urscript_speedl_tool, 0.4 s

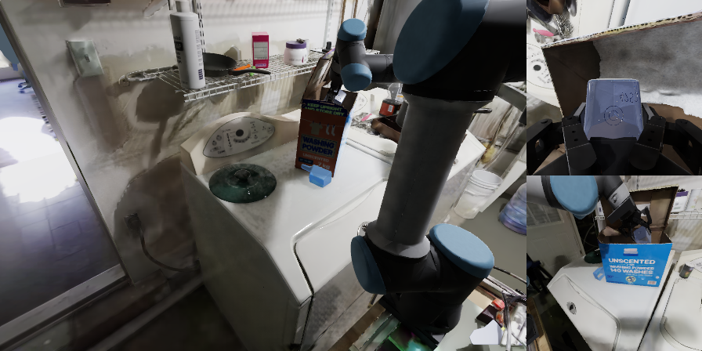R 280 308 986, 9 82 56, -48 53 -70, 57. Camera 558, 1 57 82, 100 -2 0

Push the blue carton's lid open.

speedl(in_tool([0.010, 0.032, 0.034, -0.40, -0.03, -0.02]), a=5)
rq_move(205)
